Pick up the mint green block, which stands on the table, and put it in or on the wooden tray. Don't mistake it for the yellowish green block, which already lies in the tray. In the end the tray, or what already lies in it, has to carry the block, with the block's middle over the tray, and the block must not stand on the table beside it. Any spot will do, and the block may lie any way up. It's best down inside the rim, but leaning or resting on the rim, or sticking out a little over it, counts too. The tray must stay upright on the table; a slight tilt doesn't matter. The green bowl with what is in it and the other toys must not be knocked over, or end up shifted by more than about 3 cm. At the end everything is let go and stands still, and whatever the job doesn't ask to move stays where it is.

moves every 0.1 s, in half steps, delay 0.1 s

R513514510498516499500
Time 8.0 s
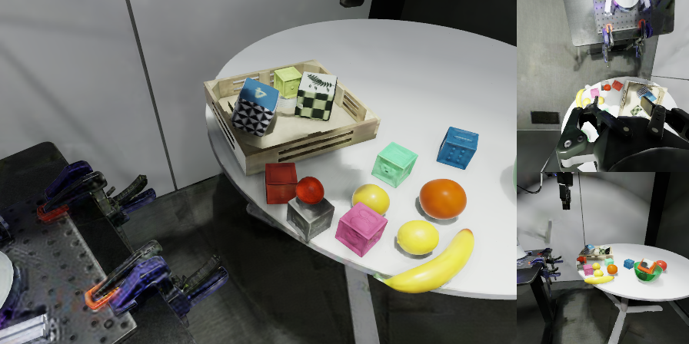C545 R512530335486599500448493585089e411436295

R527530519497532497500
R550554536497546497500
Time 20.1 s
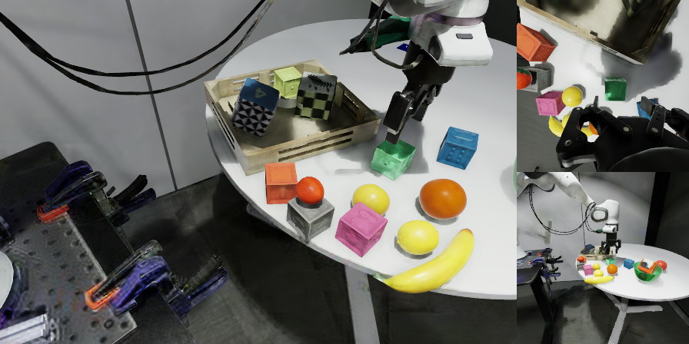C545 R565605376498600500571501571089e467482340

R503562499
R508566501
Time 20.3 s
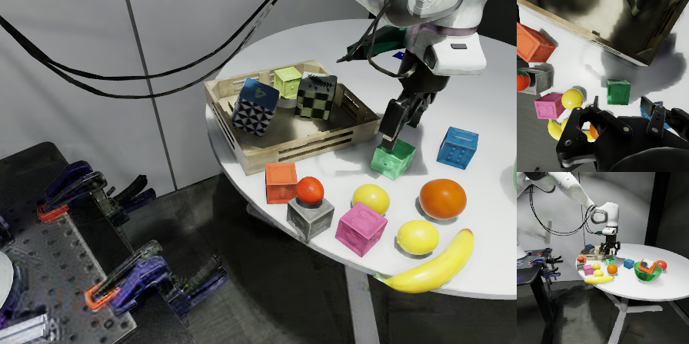C545 R564608376497600500571502571089e468483341

R510558502501498494500
R512548503501498494500
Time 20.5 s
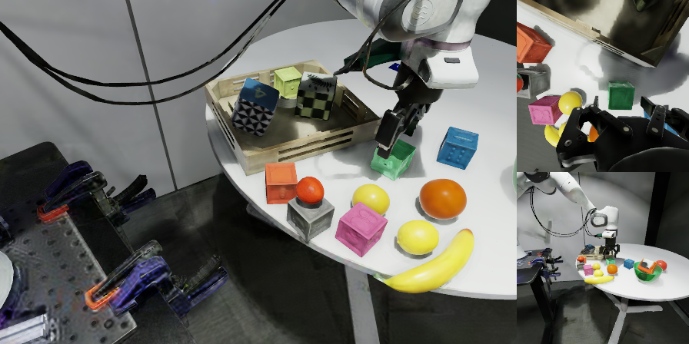C545 R563613375497600500570502571089e469485341

R514534504501498494500
R514524504502500495500
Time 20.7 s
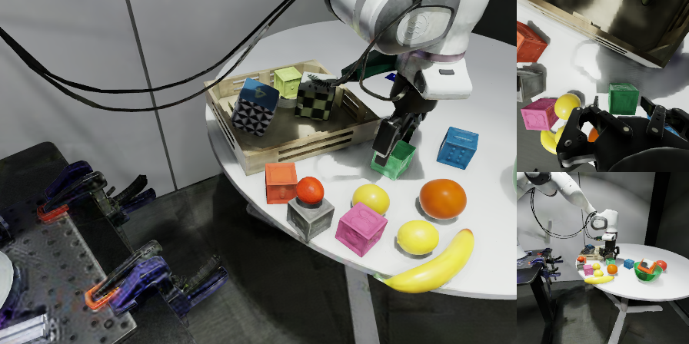C545 R563616375497600499570503571089e469488342

R514512504502500495500
R514506504502500495500
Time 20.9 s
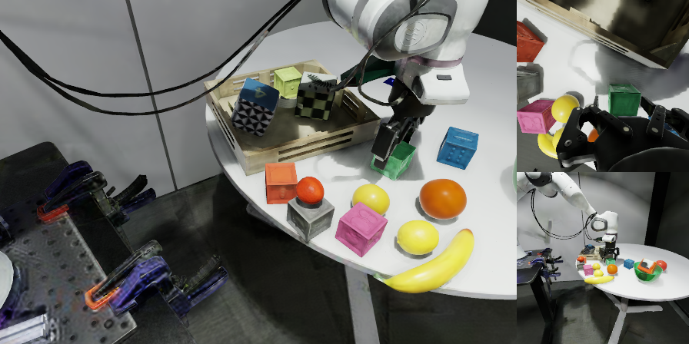C545 R563618375497600499570502571089e470489342

R512502503502500495500
R511500505502500495500
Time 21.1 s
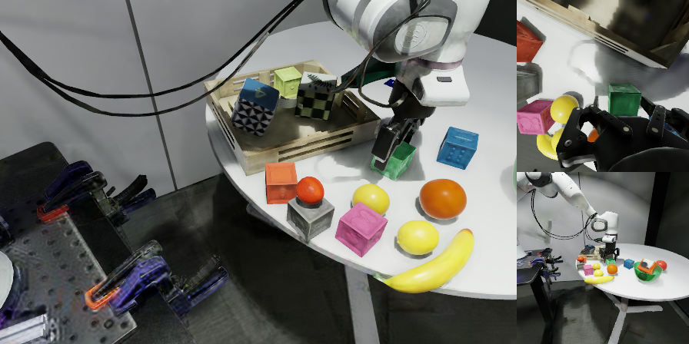C545 R563619375497600499570502571089e470490342

R509500504502500495500
R510500502502500495500
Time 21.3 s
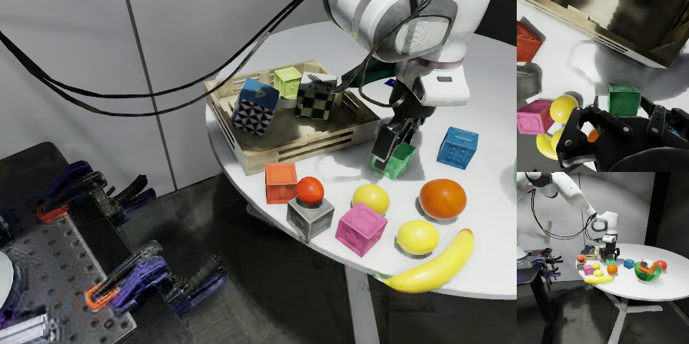C545 R564618376498600499570502571089e470490342

R506502501
hold
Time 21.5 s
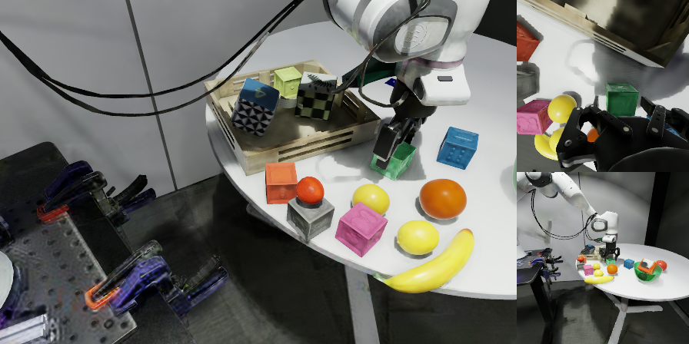C545 R565618376499600500570501571089e470490342

hold
hold
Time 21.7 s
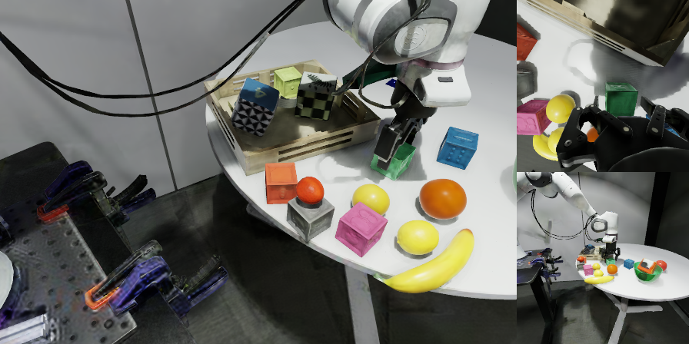C545 R565619376500600500570500571089e470490342

R496500498
R496498498
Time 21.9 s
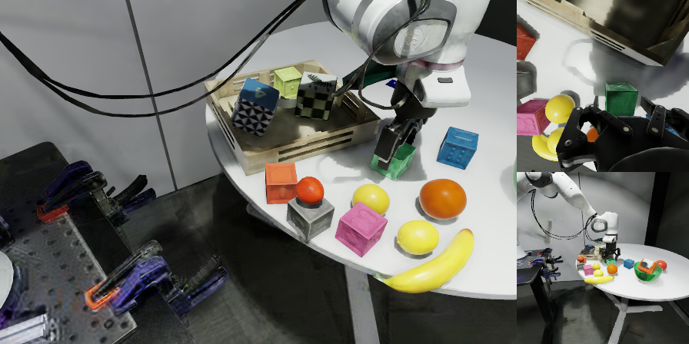C545 R565619376500600500570500571089e470490342

R496498498
R496498498
R496498498
R496498498
R496496498
R497496501
R497496501
R497496501
R497496501
R497496501
R498496499
hold
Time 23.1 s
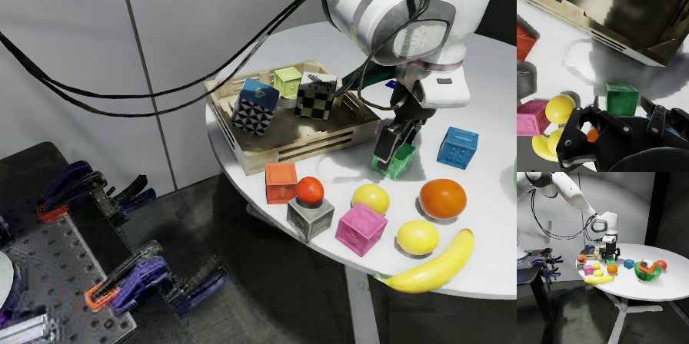C545 R565619376500600501570500571089e470490342

hold
hold
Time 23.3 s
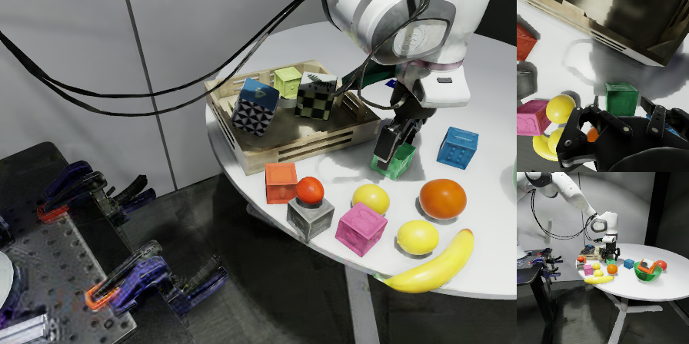C545 R565619376500600501570500571089e470490342

hold
hold
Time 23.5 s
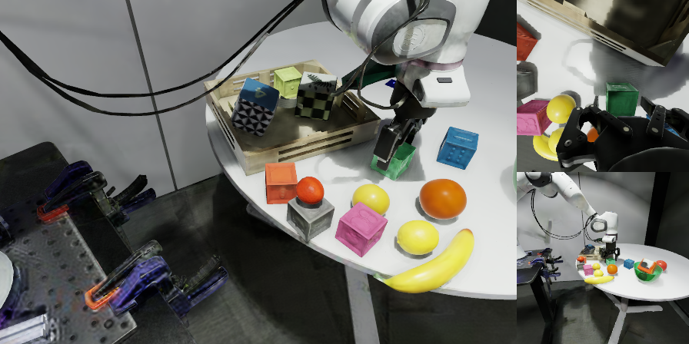C545 R565619376500600501570500571089e470489342

hold
R500500500498500499460
R500500500498500499460
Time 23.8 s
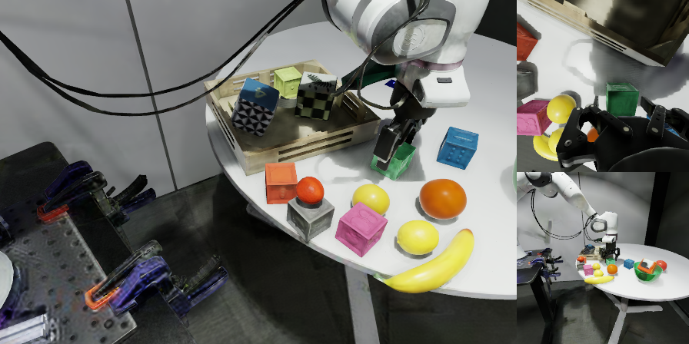C545 R565619376500600501570500571088e470489342

R500500500498500499460
R500500500498500499460
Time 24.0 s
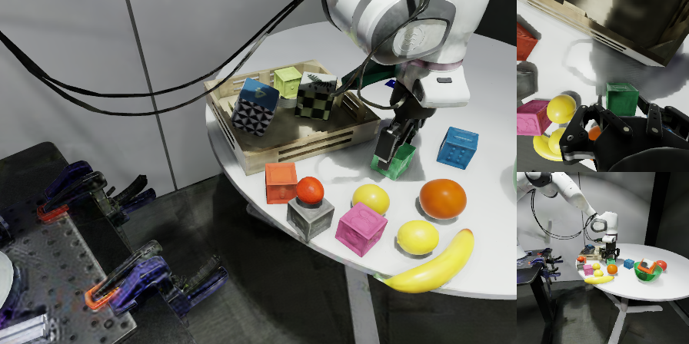C545 R565619376500600501570500571071e470489342

R500500500498500499460
R501500498498500499460
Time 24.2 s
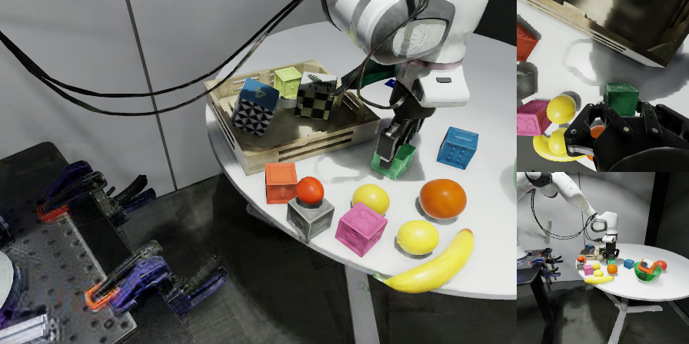C545 R565619376500600501570500571055e470489342

R501500498498500499460
R501502498498500499460
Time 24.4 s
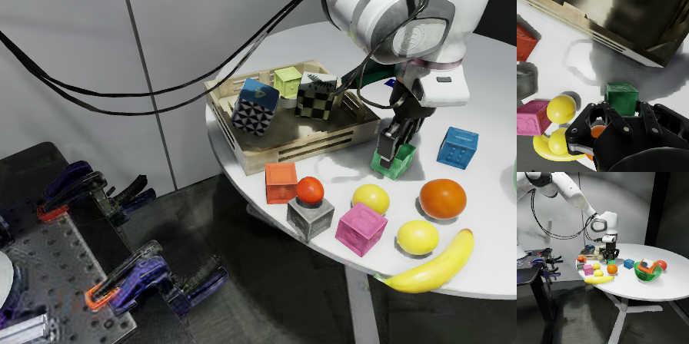C545 R565619376500600501570500571052e470489342

R501502498498500499460
hold
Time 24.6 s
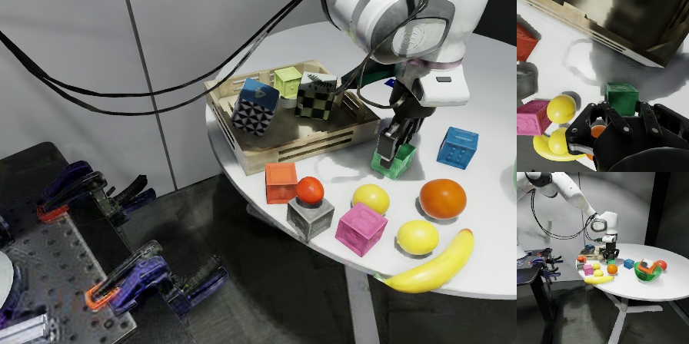C545 R565618376500600500570500571052e470489342

hold
hold
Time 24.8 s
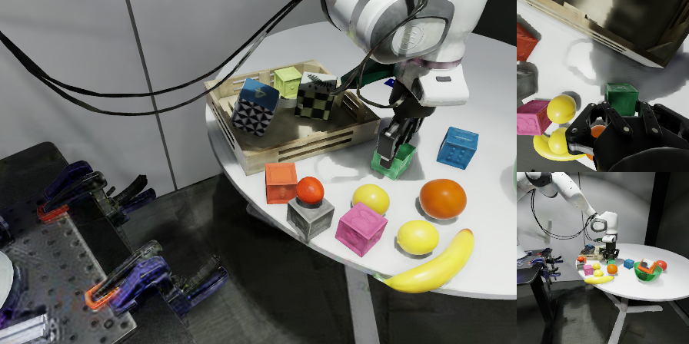C545 R565618376500600500570500572052e470489342

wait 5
R501490498
R501480498
R501458498
R499436502
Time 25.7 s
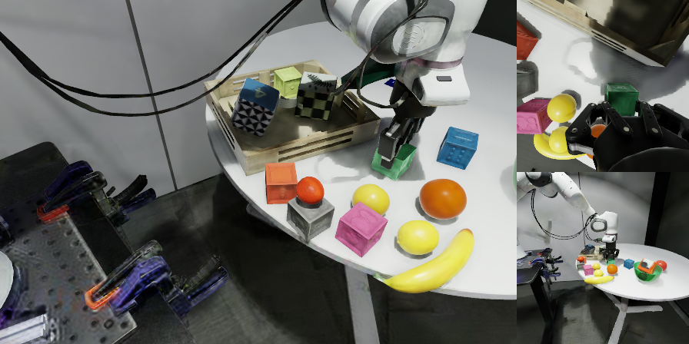C545 R565618376501600500570500572051e470489342

R491412505501508503490
R481394507500516504490
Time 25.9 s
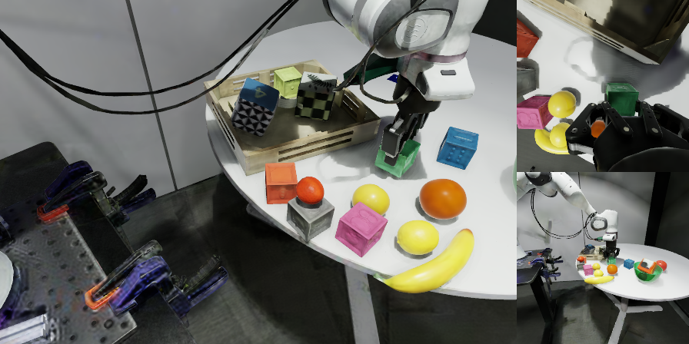C545 R566615376502600500570499572051e469487342

R462384516500524504490
R445380524500530504490
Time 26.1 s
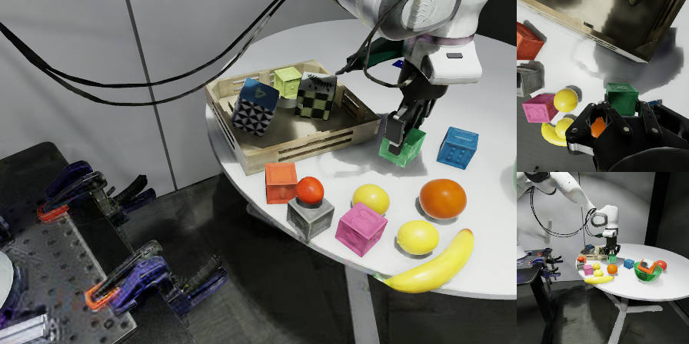C545 R567608376502600500573498569051e467483342

R420394536499532506490
R401410545501534507490
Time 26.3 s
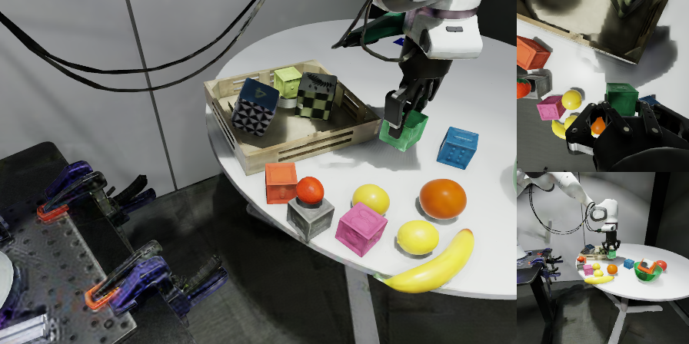C545 R564600379503600500577498563051e464478342

R387438552499534506490
R379458553499534506490
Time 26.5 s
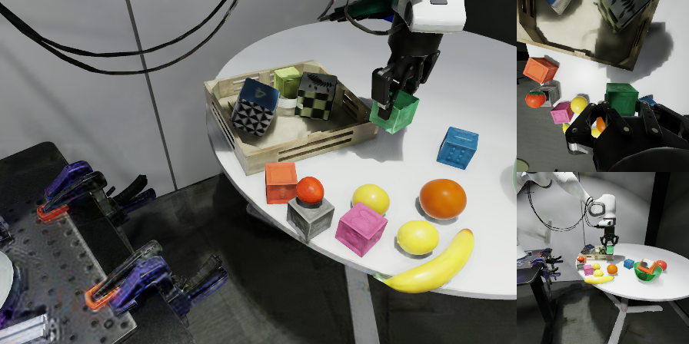C545 R558594383502600500582498557051e459473343

R377474554499534506490
R380484556500534504490
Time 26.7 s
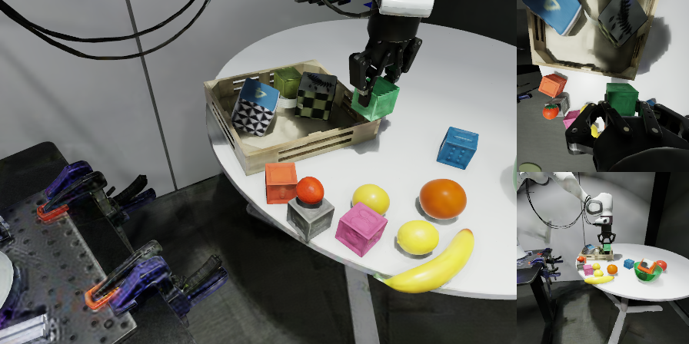C545 R548591389500600499588500548051e453468344

R396486550502534501490
R409486547502534501490
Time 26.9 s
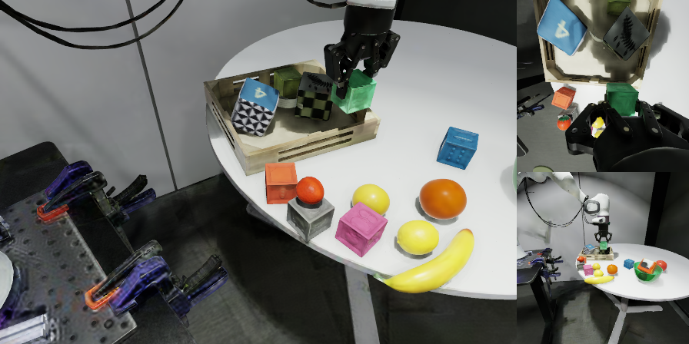C545 R541591393500600499591501542051e449466345

R427486535502526501490
R443486529502518501490
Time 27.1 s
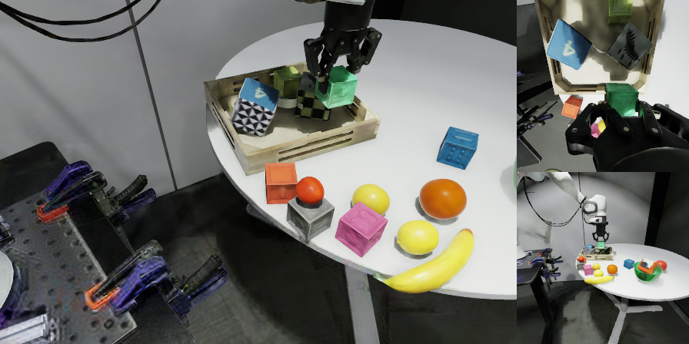C545 R534591396500600499594501535051e446464347

R467486516503510499490
R483486508503506499490
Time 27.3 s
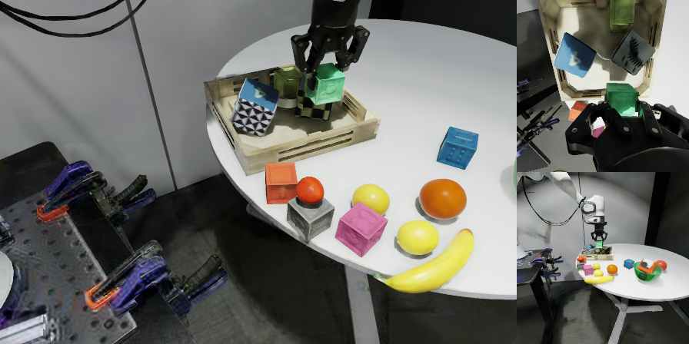C545 R530591399500600498595501531051e444463347

R493486501
R497486501
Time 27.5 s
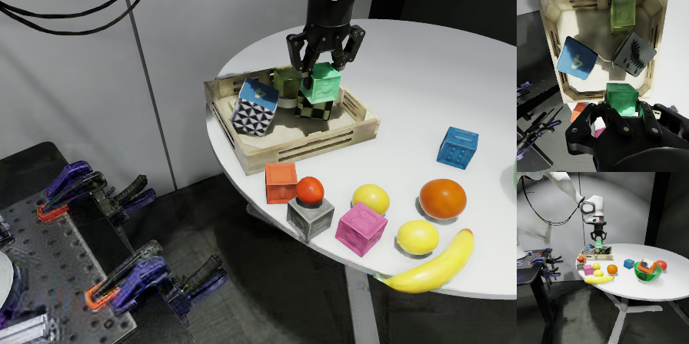C545 R529591399500600499595501530051e443463347

R498486504
R498486505
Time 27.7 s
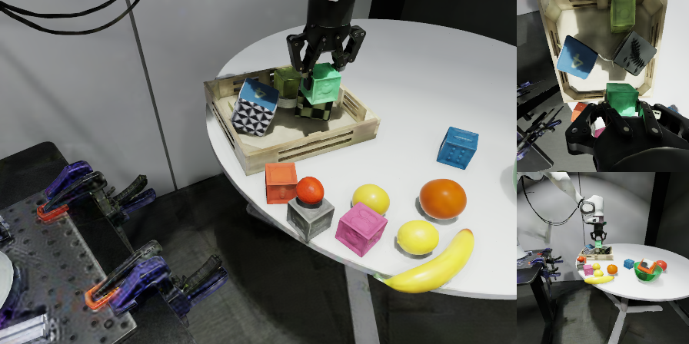C545 R529591398500600499595500530051e443463347

R495488506
R496492505
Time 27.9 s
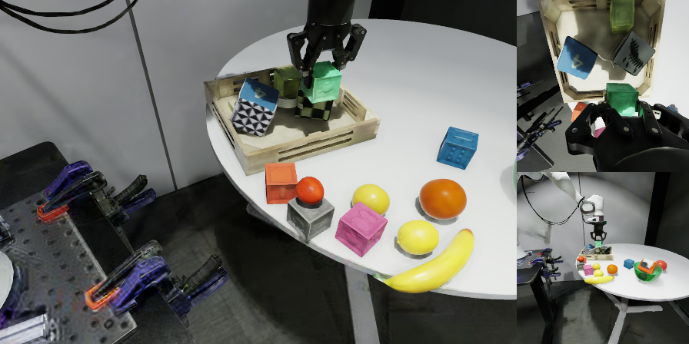C545 R529590399500600499596500529051e443462346

R497496503
hold
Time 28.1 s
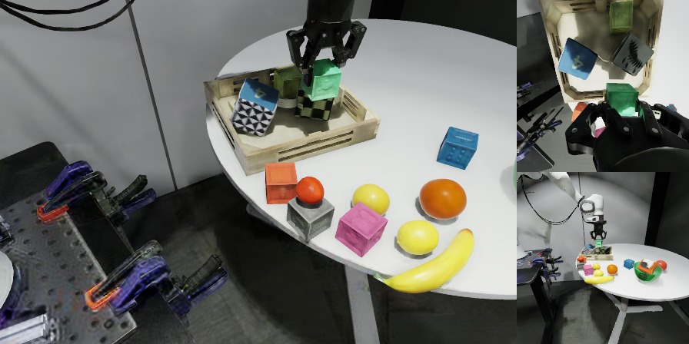C545 R529589399500600500596500529051e442462346

hold
hold
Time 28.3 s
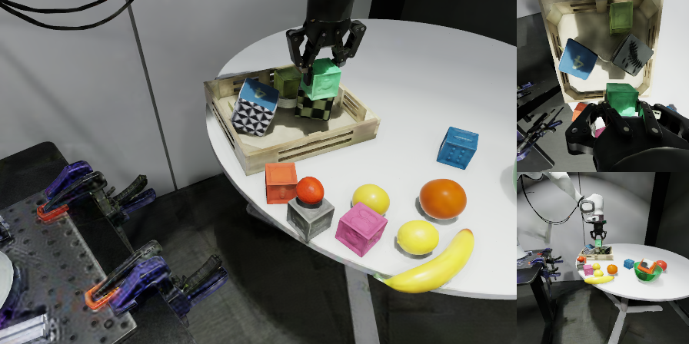C545 R529589399500600500596500529051e442461346

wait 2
R497520503
R497538503
R497558503
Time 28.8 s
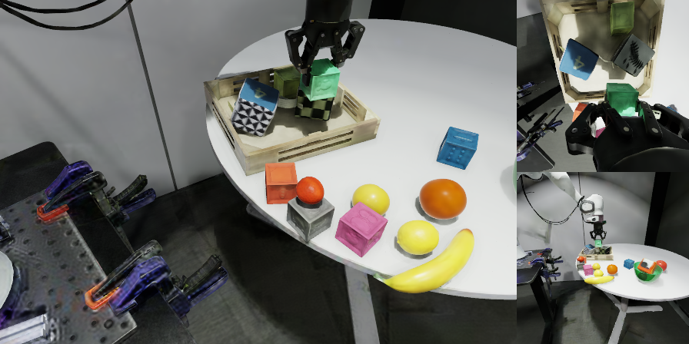C545 R528590399500600499596500529051e442462346

R501574503
R505586504
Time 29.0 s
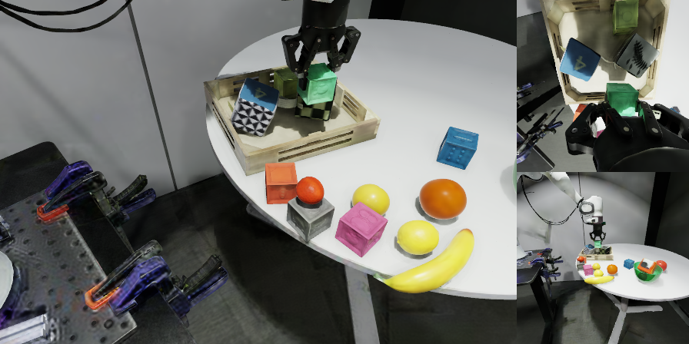C545 R527593399500600499595500530051e442462347

R509590504
R513588506
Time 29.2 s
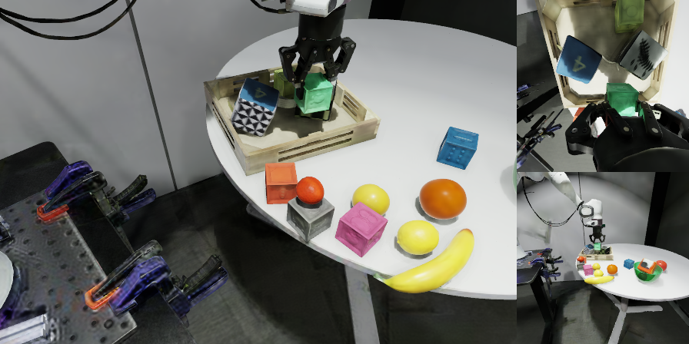C545 R526598399500600498596500529051e443465349

R515578505
R516564507
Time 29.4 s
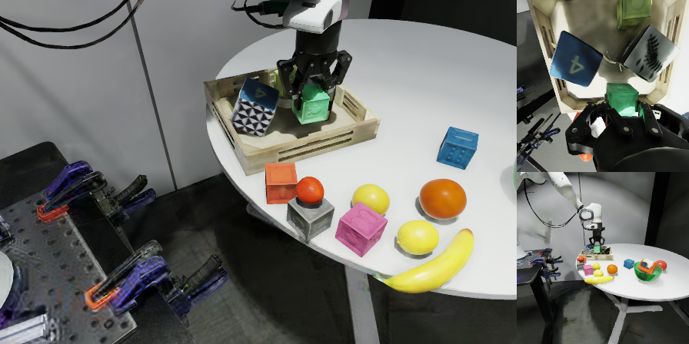C545 R525604398500600498596500529051e445467350

R520554509
R521546512
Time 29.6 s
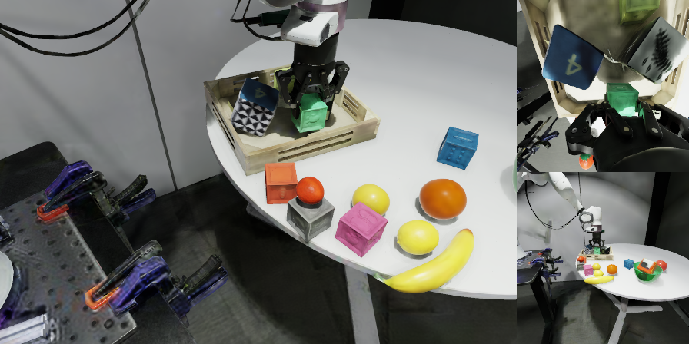C545 R525608398500600498596500528051e446469352

R523540513505498502490
R523536513505496502490
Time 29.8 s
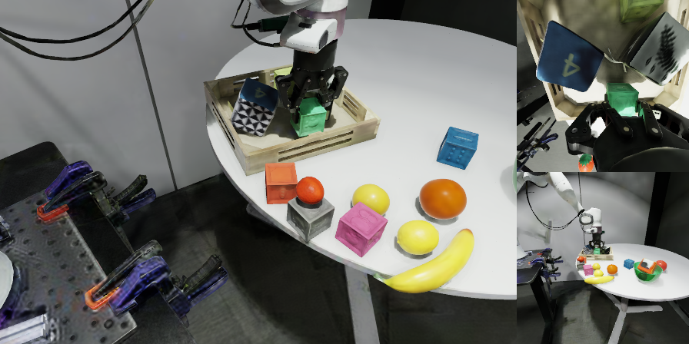C545 R525611398500600498596500528051e446471352

R523534513506496501490
R521532512504496500490
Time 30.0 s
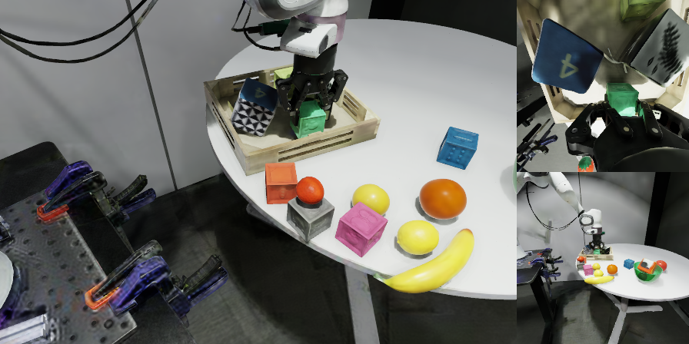C545 R525612398500600498596501527051e447472353

R519534511504496500490
R518532513504496502490
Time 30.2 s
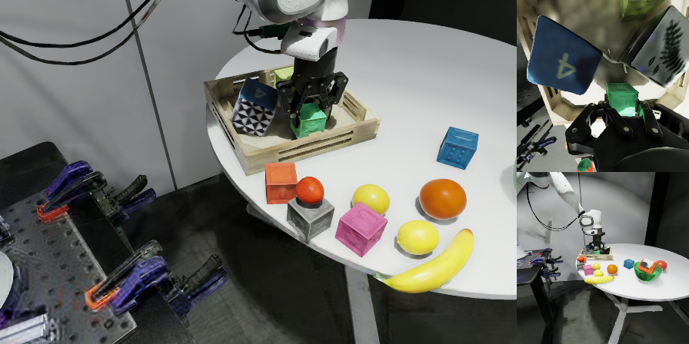C545 R525613398500600498596500527051e448473353

R518528513504496502490
R521522512504496502490
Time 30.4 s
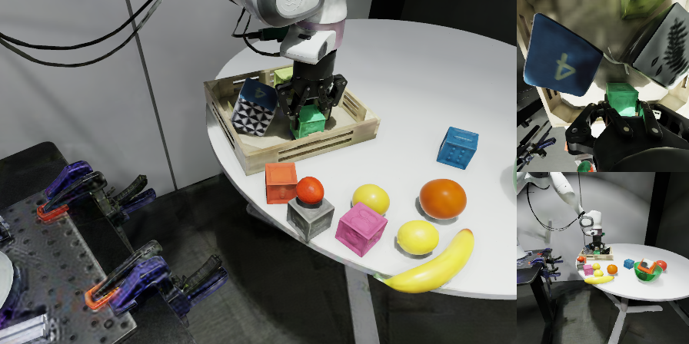C545 R525615398500600498596500527051e448473353

R521518512504496500490
R519516511504496500490
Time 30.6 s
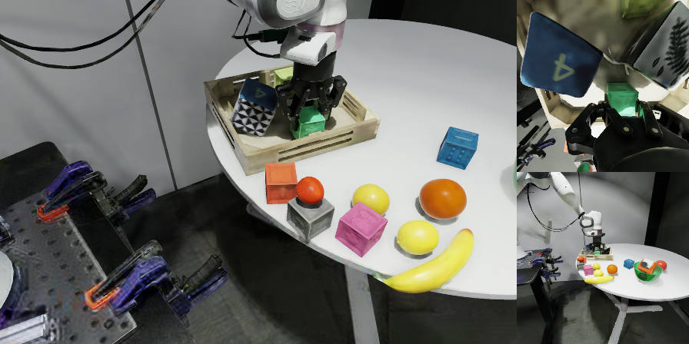C545 R525615398500600498596501527051e448474354

R519516511504496500490
R517516510504496502490
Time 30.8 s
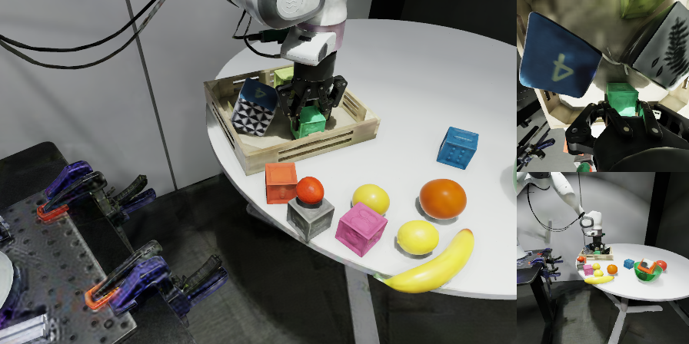C545 R526615398500600498596500527051e448474354

R516514507
R514512504
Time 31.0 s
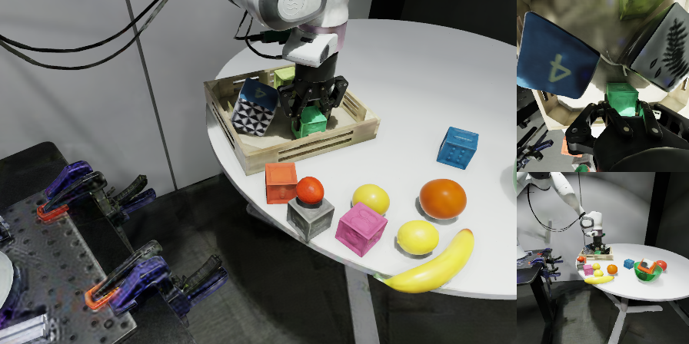C545 R526616399500600499596500528051e449475354

R505506502
hold
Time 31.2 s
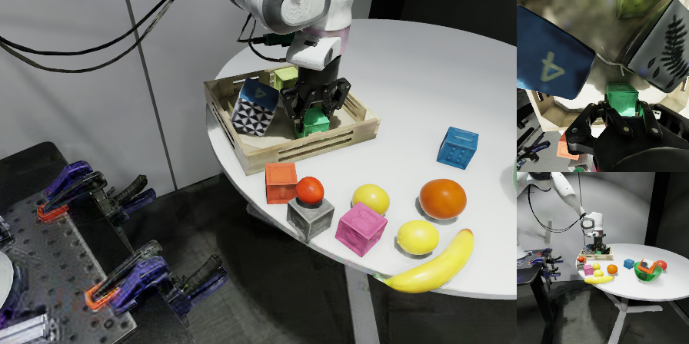C545 R528617399500600500596500529051e450476354

R497498503
R496498500
